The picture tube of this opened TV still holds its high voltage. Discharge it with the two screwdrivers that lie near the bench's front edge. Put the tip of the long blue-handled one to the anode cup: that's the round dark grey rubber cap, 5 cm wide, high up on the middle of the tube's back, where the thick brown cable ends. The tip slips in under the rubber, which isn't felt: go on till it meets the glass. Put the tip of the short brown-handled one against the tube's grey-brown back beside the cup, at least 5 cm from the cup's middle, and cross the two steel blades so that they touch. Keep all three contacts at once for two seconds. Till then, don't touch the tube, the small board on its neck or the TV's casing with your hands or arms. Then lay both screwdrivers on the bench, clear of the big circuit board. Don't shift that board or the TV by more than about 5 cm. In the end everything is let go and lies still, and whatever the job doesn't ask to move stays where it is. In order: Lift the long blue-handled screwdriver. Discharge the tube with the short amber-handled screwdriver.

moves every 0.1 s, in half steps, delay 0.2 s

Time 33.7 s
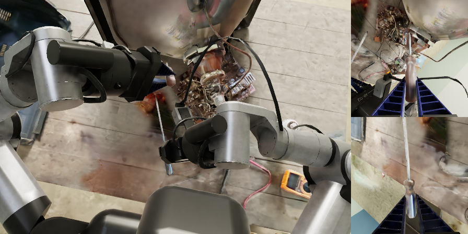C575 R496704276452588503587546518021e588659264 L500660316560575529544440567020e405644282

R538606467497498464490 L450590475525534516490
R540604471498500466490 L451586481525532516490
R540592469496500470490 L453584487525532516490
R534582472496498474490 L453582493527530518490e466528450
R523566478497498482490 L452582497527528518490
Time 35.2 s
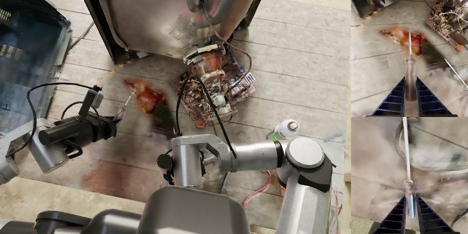C575 R509752267499600501598501517021e573673268 L456732310546575547586475456020e377662236

R498498494 L469544464519520515490
R498498496 L480540475515514509490
L485546481507508508490
L495536492
L502528500
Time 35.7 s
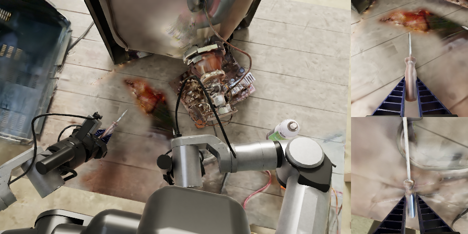C575 R509752266498600501598501518021e573673268 L447745303544572553579498438020e376664223

L504516504
L506510504
L506502504
L504498504
L504498502
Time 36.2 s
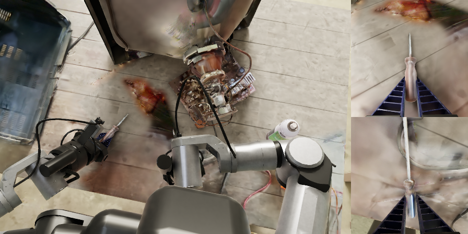C575 R509752266498600501598502518021e573673268 L446752301543573553578500437020e377669222

L504498502
L504498502
L504498502
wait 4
R500500500500500500517 L500498500502500500519
R500500500500500500517 L500498500502500500519
R500500500500500500513 L500500500500500500514
hold
hold
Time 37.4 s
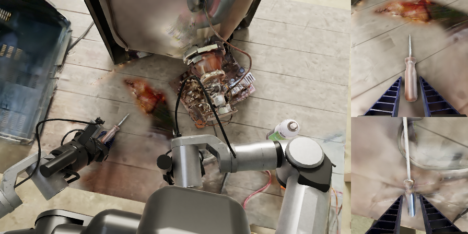C575 R509752266498600501598502518035e573673268 L447752302543572554578500437036e377670221

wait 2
R500492500 L500492500
R500484500 L500484500
R500464502500500500513 L500462500500500500513
R500448502500500500513 L500446500500500500513
R498440504502500502515 L502440500502500500515
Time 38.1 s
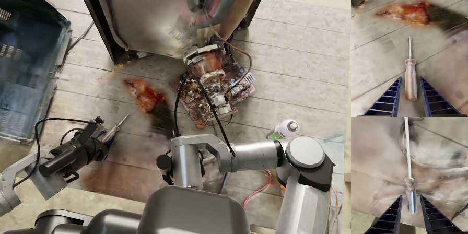C575 R509749265498600500598501519039e573671269 L447749302543572554578500437040e377667222

R500440504502502502509 L500442500500500500509
R500454504502502500509 L500454500500500500509
R500466504500500500505e499460508 L500464502502500500505
R500484502e500470506 L500482498
R500496506 L500494500
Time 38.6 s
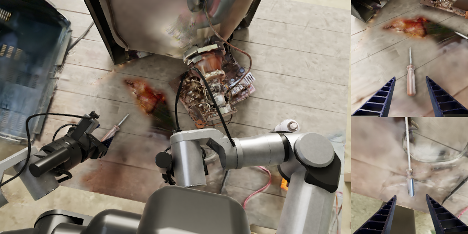C575 R509736265498600500598502519060e573665271 L447736302543572554578500437061e375656222

Le498492506
hold
hold
hold
hold
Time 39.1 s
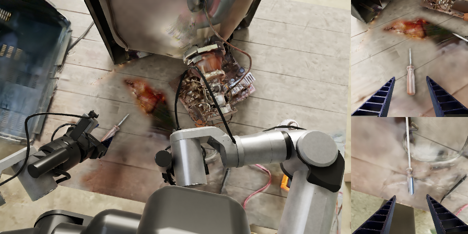C575 R509734266498600500598502519061e573661271 L447735302543572554578500437062e375654223

hold
hold
hold
hold
hold
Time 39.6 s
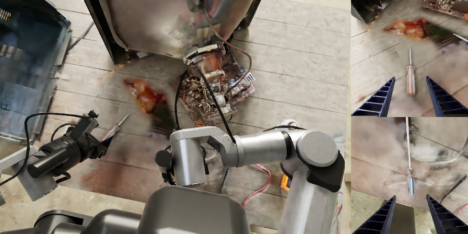C575 R509734266498600500598502519061e573661271 L447734302544572554578500438062e375654223

hold
hold
hold
hold
hold
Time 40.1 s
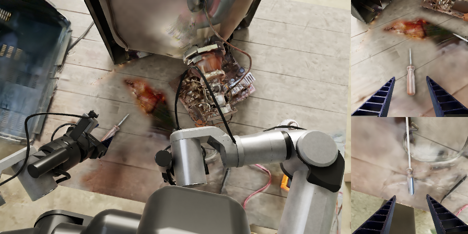C575 R509734266498600500598502519061e573661271 L447734302543572554578500437062e375654223

done
